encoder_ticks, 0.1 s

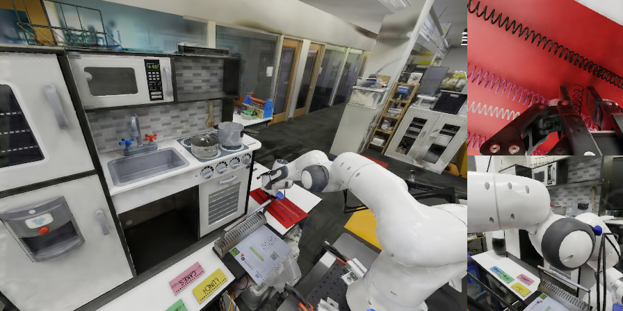R joints -27 89 -2 -52 5 150 40, 670 -349 23, 16 -6 -99, 94 32 13, 23. Camera 79 524 907, 66 -58 -48, -63 -77 6
1743,3066,2031,1462,2103,3758,2498,23

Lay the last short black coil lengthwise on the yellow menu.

1743,3066,2031,1462,2103,3758,2498,0
